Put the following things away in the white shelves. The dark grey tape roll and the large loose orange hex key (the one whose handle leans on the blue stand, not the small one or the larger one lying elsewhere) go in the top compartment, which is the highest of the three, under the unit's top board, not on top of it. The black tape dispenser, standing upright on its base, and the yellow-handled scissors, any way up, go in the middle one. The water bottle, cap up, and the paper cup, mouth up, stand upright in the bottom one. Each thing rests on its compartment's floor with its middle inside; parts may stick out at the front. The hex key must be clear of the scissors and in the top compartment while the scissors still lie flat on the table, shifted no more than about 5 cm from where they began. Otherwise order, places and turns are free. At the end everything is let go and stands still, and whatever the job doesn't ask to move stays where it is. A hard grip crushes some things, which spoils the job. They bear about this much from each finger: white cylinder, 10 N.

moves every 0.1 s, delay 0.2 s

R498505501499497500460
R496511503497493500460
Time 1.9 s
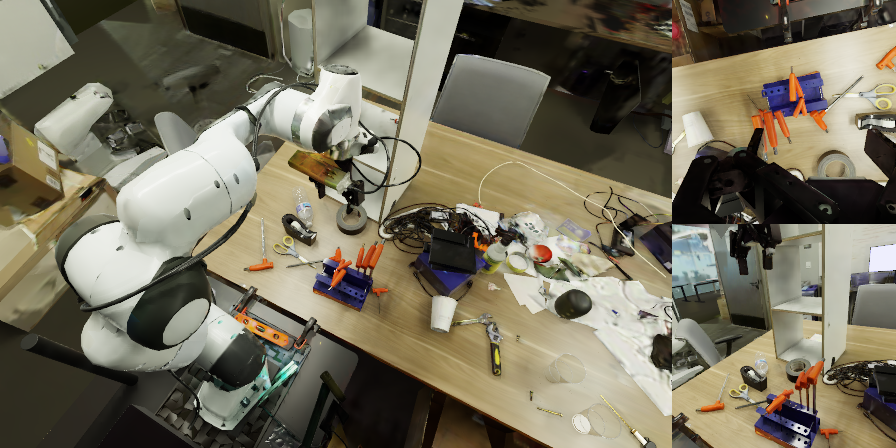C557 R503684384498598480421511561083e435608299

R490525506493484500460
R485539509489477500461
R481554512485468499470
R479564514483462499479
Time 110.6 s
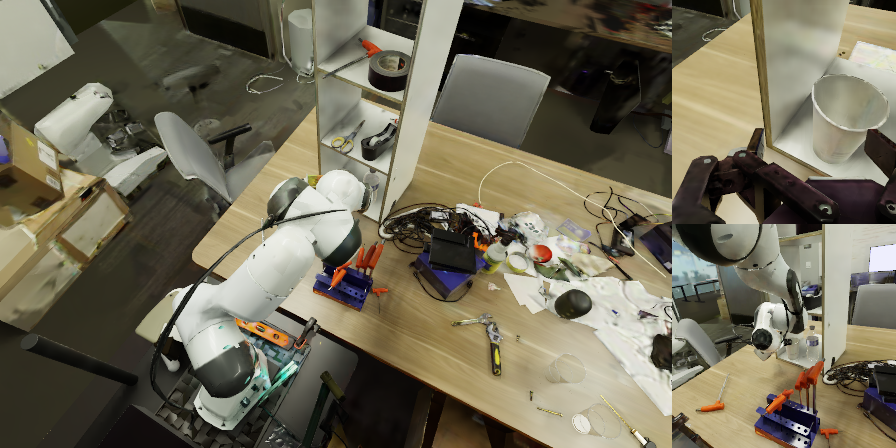C557 R497772477502548588600501497083e491654353

R492495491
R493495492
R494494492
R496494494
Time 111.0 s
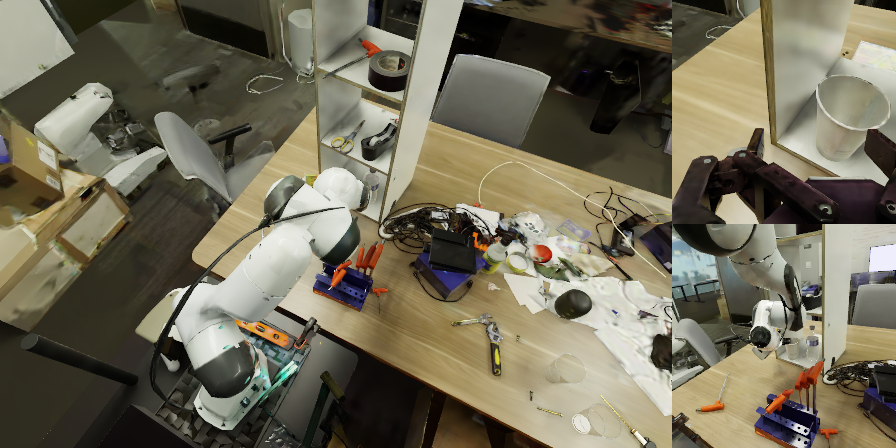C557 R496772476501549587600501499083e490652353

R497494495
R499495497
R500497498
hold
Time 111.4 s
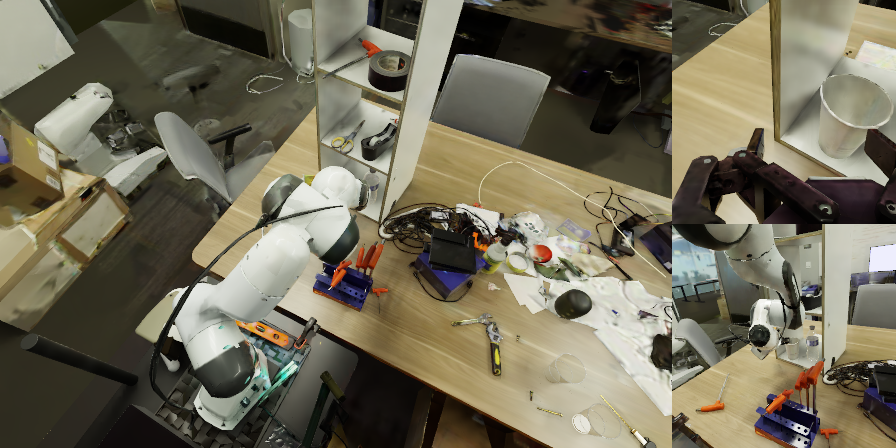C557 R495770475500549587600500500083e489651352

hold
R500502501
R500502502
R499501502
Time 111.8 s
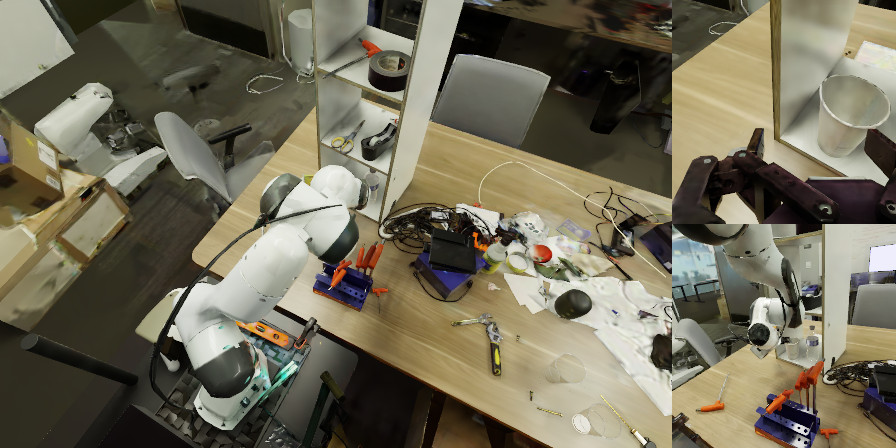C557 R495770474500550587600500500083e489650352

R499501503
R499501502
R500502502
R500502502
R501502502
R501502502
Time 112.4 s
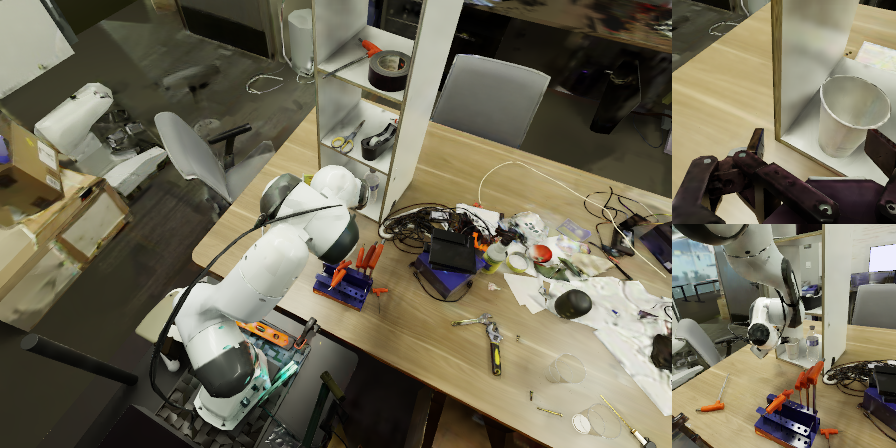C557 R495769474500550587600500500083e489650352

R501502502
R501502502
R501501502
R501500502
R501500502
R501499502
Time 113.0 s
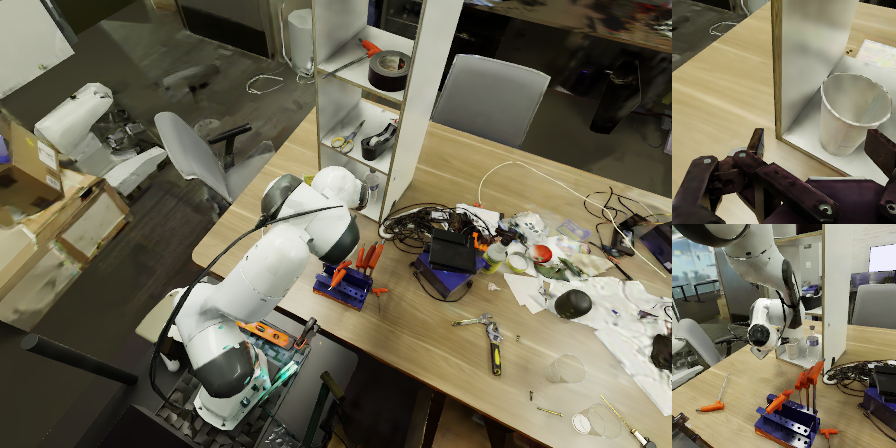C557 R495770474500550587600500500083e489650352

hold
hold
hold
hold
